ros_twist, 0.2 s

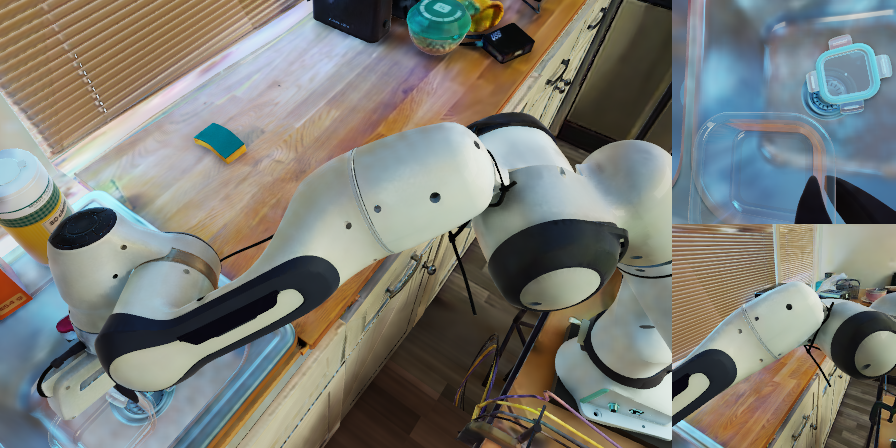R 638 425 240, -4 27 -96, -15 -95 -26, 9. Camera 282 473 984, 26 -50 -82, -89 -46 0

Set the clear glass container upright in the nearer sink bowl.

twist: {linear: {x: 0.001, y: -0.002, z: -0.239}, angular: {x: -0.01, y: -0.01, z: 0.00}}
gripper: {position: 0.000}
